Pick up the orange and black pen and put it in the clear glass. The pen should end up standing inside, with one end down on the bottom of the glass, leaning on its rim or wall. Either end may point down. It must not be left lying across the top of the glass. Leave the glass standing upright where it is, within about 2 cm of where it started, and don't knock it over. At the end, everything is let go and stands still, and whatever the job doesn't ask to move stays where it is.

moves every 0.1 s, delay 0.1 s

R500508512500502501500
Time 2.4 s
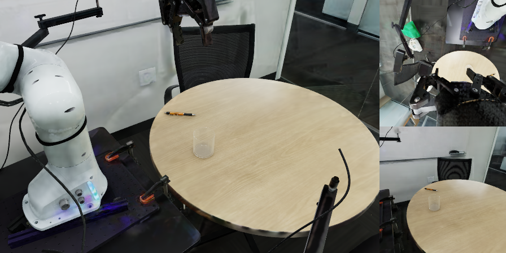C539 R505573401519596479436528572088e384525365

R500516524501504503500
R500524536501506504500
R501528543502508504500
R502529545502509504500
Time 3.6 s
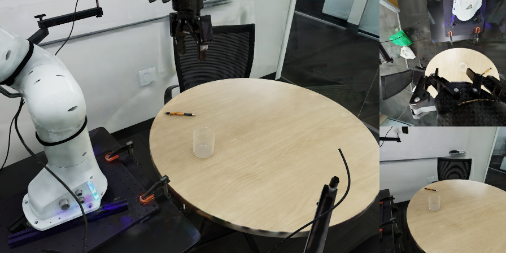C539 R504593427506598479446521582088e399515375

R503518536502507504500
R503519537502507504500
R503520539502508504500
R503523543502508504500
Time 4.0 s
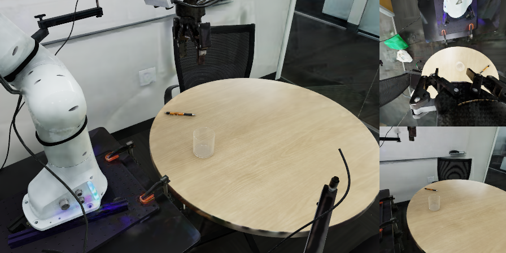C539 R504600436501598480451518585088e406512380

R503519536502507504500
R503520537502507504500
R503521539502508504500
R502524544502509505500
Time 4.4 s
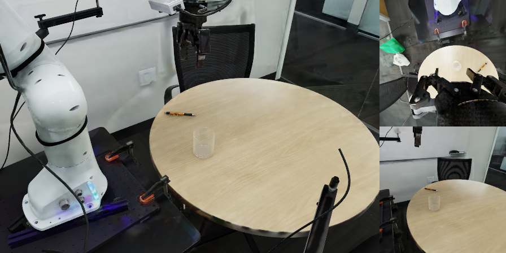C539 R504608447496598481456515589088e415509387

R502519537502507504500
R502521538502507504500
R503523539502508504500
R502525543503509505500
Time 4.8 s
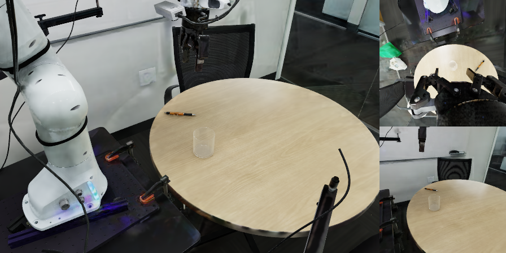C539 R504615456491598482462513591088e424509394

R502520536502507504500
R502522537502507504494
R502523539502508504494
R502526543502509505500
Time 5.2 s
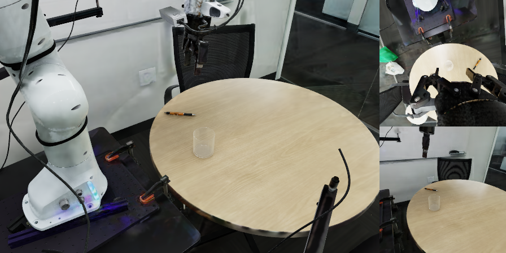C539 R504621465487598484466511593084e431509399

R502521537502507504500
R502523538502507505500
R502525539502508505500
R502527543503509505500
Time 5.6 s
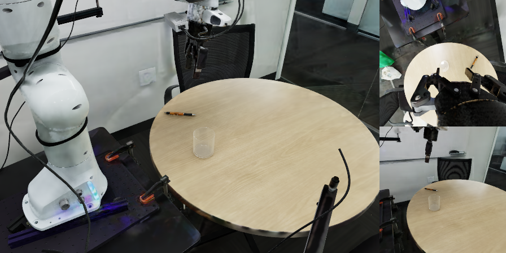C539 R504629474483597485472509595082e439511406

R502522536502508504500
R502524537502508504495
R502525539502508505495
R501528542503509505500
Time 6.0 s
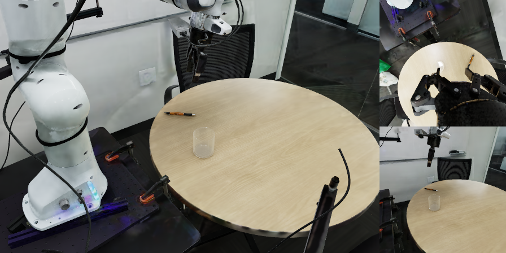C539 R504637483478597488478507597078e447514413

R501523536502507504500
R501525536502508504500
R501527538502508505500
R501530541503509505500
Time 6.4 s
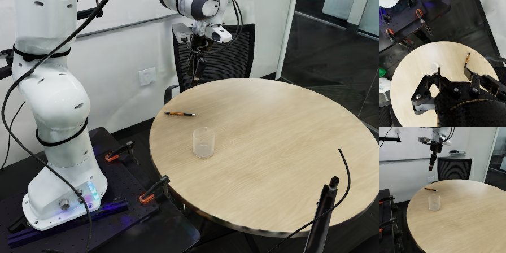C539 R504645492474596490483506598076e454519419

R502524535502508504500
R502527535502508504494
R502528536502508505494
R501531539502509505500
